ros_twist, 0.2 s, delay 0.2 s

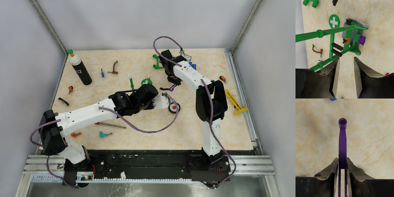R 424 -177 101, 43 -36 -83, -54 -84 8, 14. L 268 1 190, 61 -34 -72, -79 -16 -59, 27. Camera -158 -46 946, 49 4 -87, 1 -100 -4

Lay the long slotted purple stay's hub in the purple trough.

right_twist: {linear: {x: -0.003, y: 0.001, z: 0.002}, angular: {x: 0.00, y: 0.00, z: 0.00}}
right_gripper: {position: 0.000}
left_twist: {linear: {x: 0.021, y: -0.129, z: -0.046}, angular: {x: 0.28, y: -0.33, z: -0.17}}
left_gripper: {position: 0.027}
